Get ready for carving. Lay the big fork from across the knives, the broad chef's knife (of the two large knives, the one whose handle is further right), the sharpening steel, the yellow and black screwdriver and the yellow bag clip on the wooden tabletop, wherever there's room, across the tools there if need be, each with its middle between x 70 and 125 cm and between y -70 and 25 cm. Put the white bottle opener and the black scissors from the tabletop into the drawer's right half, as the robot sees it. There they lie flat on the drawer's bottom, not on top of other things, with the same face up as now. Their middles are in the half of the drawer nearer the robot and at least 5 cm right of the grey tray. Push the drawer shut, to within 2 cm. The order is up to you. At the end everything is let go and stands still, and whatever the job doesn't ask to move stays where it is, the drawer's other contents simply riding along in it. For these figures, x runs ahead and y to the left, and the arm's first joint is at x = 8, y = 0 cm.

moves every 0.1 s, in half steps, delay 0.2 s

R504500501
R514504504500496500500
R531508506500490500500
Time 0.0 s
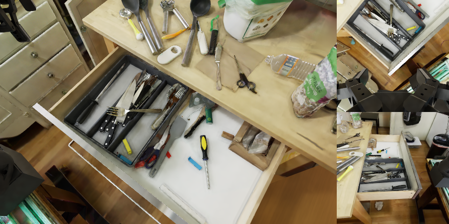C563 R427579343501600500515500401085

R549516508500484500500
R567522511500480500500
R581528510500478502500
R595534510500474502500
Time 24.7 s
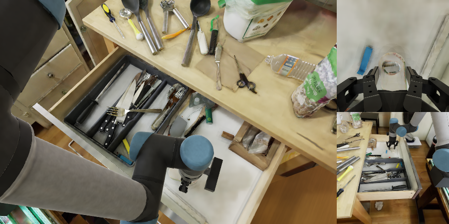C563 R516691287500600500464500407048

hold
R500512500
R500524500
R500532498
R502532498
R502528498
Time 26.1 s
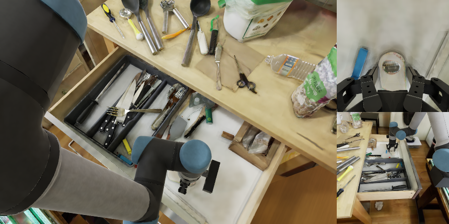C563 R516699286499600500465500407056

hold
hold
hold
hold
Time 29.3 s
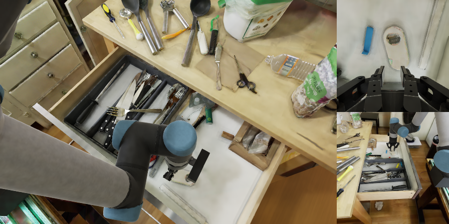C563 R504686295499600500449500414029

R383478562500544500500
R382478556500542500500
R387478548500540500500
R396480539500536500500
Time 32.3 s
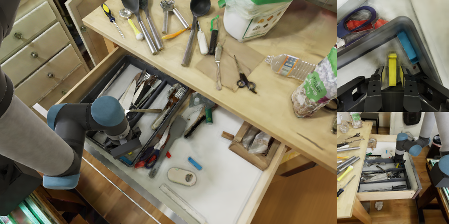C563 R460695315500600500411500454029

R502504500
hold
hold
hold
hold
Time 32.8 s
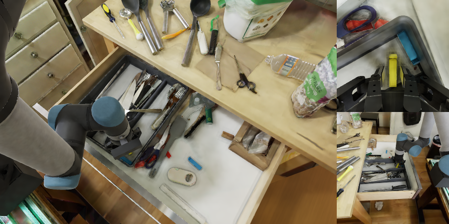C563 R460696315500600500411500454029

hold
R500500500
R500498500
R500498500500502500471
R500498500500502500471
R500498500500500500473
R500498500500500500487
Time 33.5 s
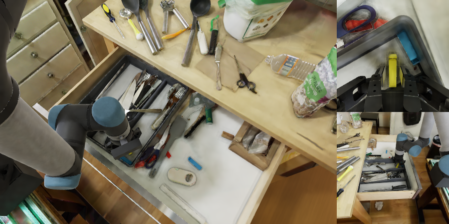C563 R460696315500600500411500454020

R500498500500500500487
R500498500500500500487
hold
hold
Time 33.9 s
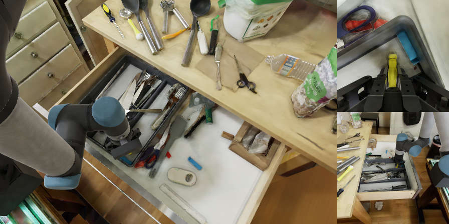C563 R460696315500600500411500454013

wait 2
R500488500
R500476500
R500468500
R500468500
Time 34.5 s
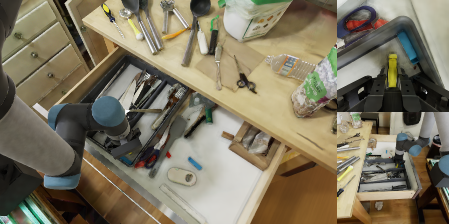C563 R460694315500600500411500454013

R500468500
R500480500
R498492500
hold
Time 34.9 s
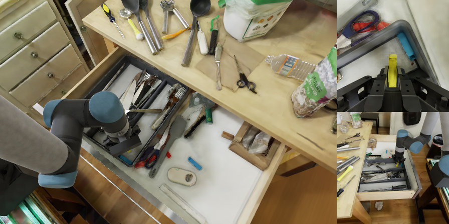C563 R461689315500600500411500454013

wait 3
R507498505500496500490
R526494517500482500490
R554482537500464500490
R579468560500446500490
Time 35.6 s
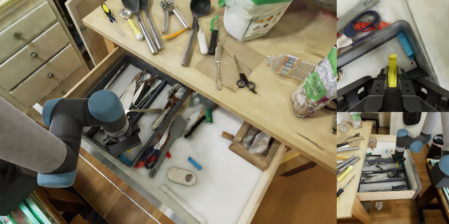C563 R461688316500600500412500452013

R596448585500432498490
R602426606500422498490
R598404619500416498490
R586386630500414500490
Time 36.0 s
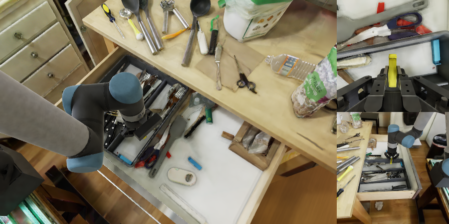C563 R477680330500600500439500421013

R570376632500416500490
R550372627500422500490
R530382611500434498490
R516402585500450498490
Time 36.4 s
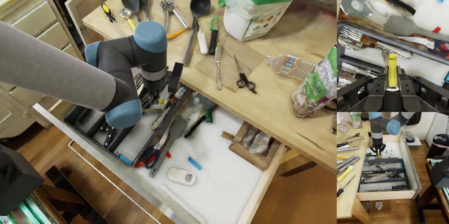C563 R490661351499600500482500402013

R507436553500468498490
R505468523500486500490
R503490506
R502496500
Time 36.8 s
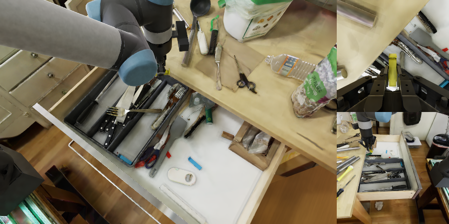C563 R492646365499600500512500401013

R502496502
R504496502
R502498500
hold
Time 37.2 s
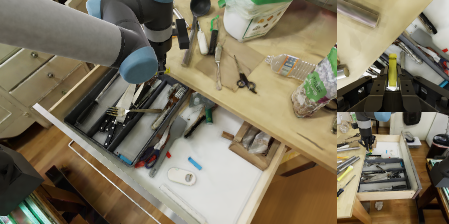C563 R492645365499600500512500401013

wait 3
R502500502500496500490
R505498509500488500490
R512496518500476500490
R517498526500462500490
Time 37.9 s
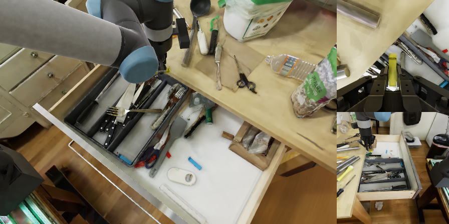C563 R493645365500600500514500401013

R520498533500452500490
R521498539500442500490
R523498543500438502490
R523498545500434502490
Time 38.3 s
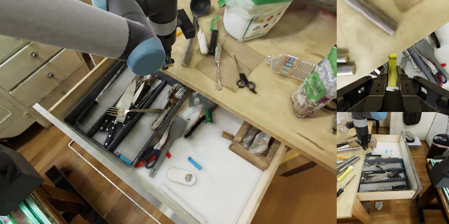C563 R496643370500600500538500407013

R522498547500434502490
R520500547500434500490
R516500546500438500490
R513502542500446502490
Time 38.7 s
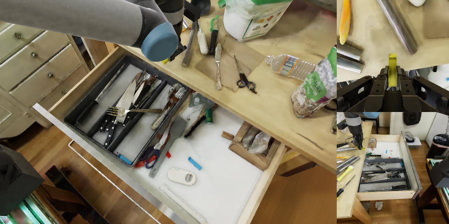C563 R501642378500600500572500430013

R512502536498454502490
R509504525498464502490
R504504517500478500490
R499506508500490502490
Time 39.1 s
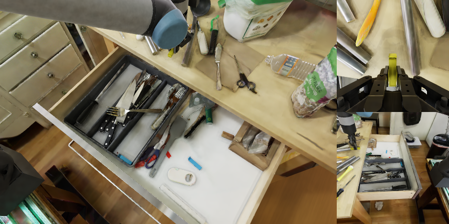C563 R504641385500600500591500458013

R498506504
R498508502
R500506502
R500506502
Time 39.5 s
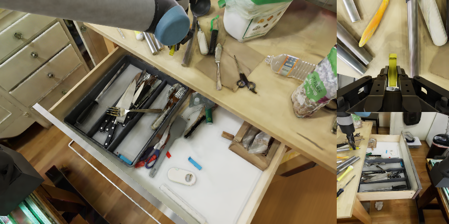C563 R504641387500600500593500464013

R500504500
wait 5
R500512500
R500524500
R498534500
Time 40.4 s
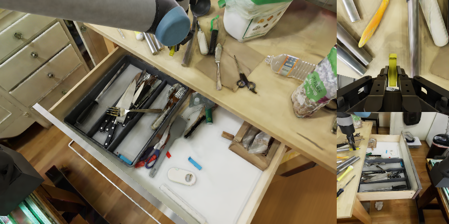C563 R504641387499600500594500465013

R498532500
R498530500
R500518500
R498512500
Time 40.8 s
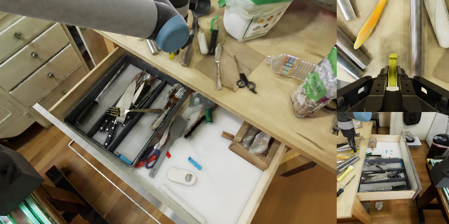C563 R504647387500600500594500465013

R498506500
R498504500500502500514
R500502500500502500510
R500502500500500500510
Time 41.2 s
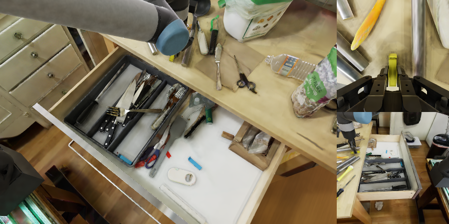C563 R504649387499600500594500465013

hold
hold
hold
hold
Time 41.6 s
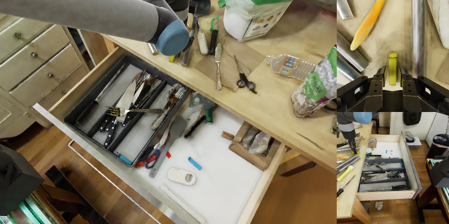C563 R504649387499600500594500465023

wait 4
R498488500
R498476500
R500466500
R502462500
R502468500
R504466501500500498511
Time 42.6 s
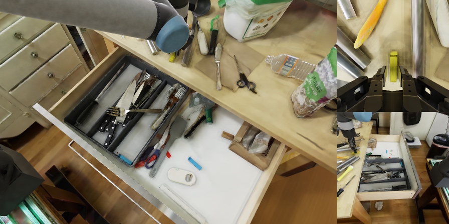C563 R504646387499600499593501465023

R504462501500500498511
R504464502500500498510
R504476502
R504486502
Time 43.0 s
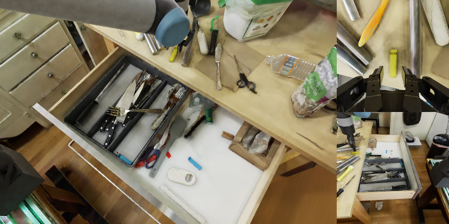C563 R504641387499600499594501465034

R504488501
R502490500
R502490500
R502492500
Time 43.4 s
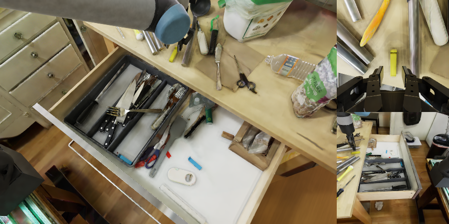C563 R504640387499600499594501465034

R502496500
hold
hold
hold
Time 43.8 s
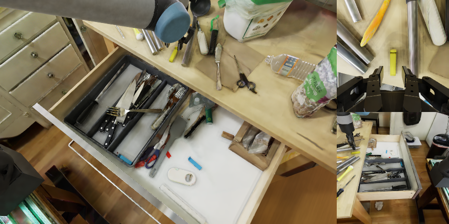C563 R504639387500600499594500465034

R510498497
R535498492502492500500
R570498485500482500500
R604502473500472500500
R630506460500468502500
R646508446500464502500
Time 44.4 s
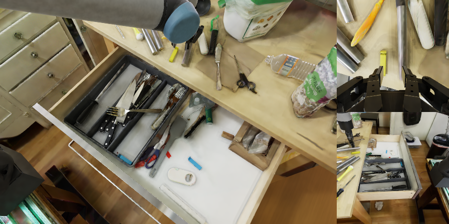C563 R512638385500600500596500471034

R651510434500460502500
R647514424500458502500
R637516419500460502500
R621518419500464502500
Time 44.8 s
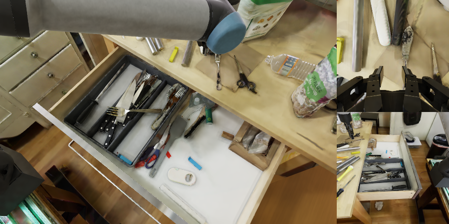C563 R539637375501600500600499495034

R600518426500468502500
R574518439500476502500
R545516459500484502500
R518514482500494502500
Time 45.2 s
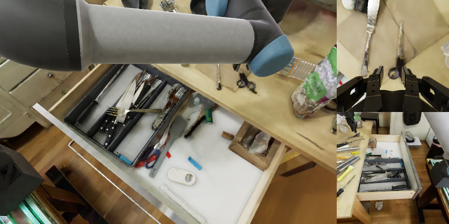C563 R561638362500600500598500518034

R505514495
R498514498
R498514498
R498512498
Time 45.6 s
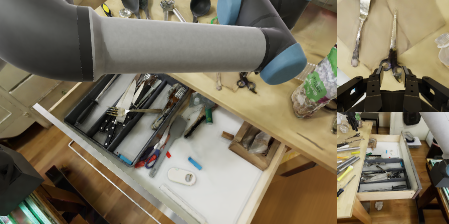C563 R565638358500600500598500522034

R498510498
R500508498
R500506500
hold
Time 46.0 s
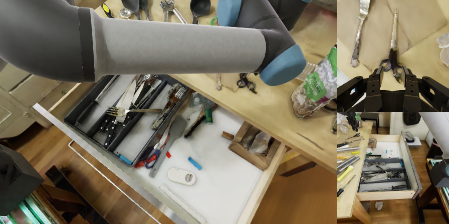C563 R565639358500600500598500522034

hold
hold
R497508510
R496514520
R495518528
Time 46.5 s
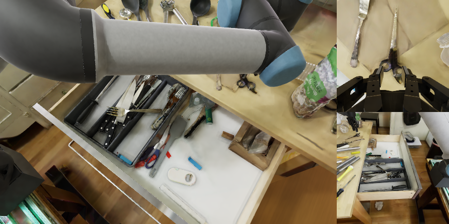C563 R565640358500600500598500522034

R494518530
R494516530
R497522520
R499524510
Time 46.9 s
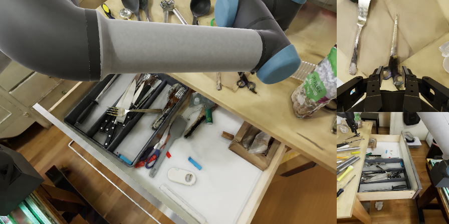C563 R564643362499600500598501522034

R499526504
R499524504
R499522504
R498516502
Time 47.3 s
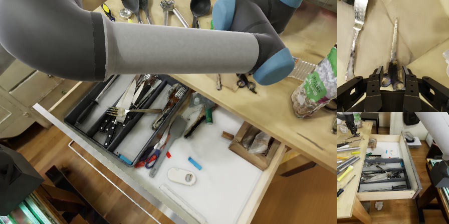C563 R564647364500600500598500522034

R498512502
R498508504
R499504504
hold
